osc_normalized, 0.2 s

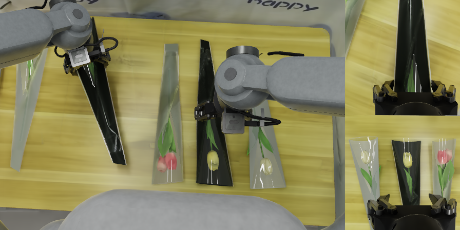R 332 -138 174, 1 0 -100, -3 100 -1, 89. L 478 216 87, -1 0 -100, -35 94 1, 78. Camera 107 -29 1122, 24 1 -97, 5 -100 0

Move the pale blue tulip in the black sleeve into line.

[0.000, 0.000, 0.000, 0.000, 0.000, 0.000, -1.00, 0.001, 0.001, 0.002, 0.000, 0.000, 0.000, -0.71]
